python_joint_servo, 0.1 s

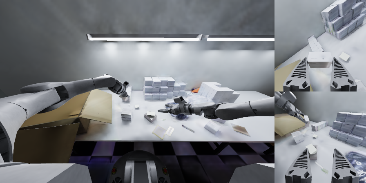R joints 46 -74 -162 -107 77 14 5, 440 -214 151, 64 54 -54, 64 -76 0, 108. L joints -2 44 79 -94 -77 51 33, 612 159 193, 74 -4 -67, -42 -81 -42, 108. Base. Camera -118 25 654, 86 0 -50, 0 -100 0
right.servo_j([0.806, -1.289, -2.831, -1.875, 1.351, 0.245, 0.093])
right.gripper.move(0.108)
left.servo_j([-0.030, 0.766, 1.380, -1.639, -1.351, 0.892, 0.572])
left.gripper.move(0.108)
base.move(0.000, 0.000, 0.000)

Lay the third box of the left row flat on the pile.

left.servo_j([-0.077, 0.787, 1.439, -1.707, -1.256, 0.958, 0.496])
left.gripper.move(0.101)
